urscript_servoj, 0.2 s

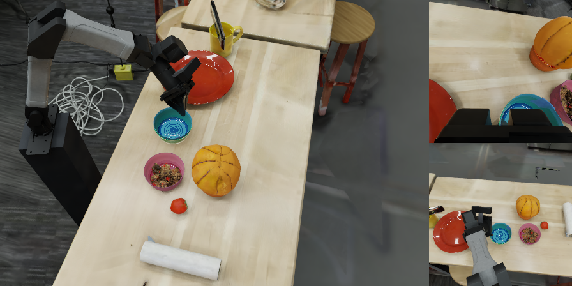R joints 10 113 78 -22 34 22, 455 -4 56, 54 -47 -70, -46 -86 22, 3. Camera 497 -764 1008, 4 55 -83, 100 -8 0
servoj([0.1679, 1.9753, 1.3611, -0.3767, 0.5865, 0.3816])
rq_move(244)

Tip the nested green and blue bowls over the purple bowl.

servoj([0.1818, 1.9868, 1.3095, -0.2776, 0.6495, 0.3751])
rq_move(255)
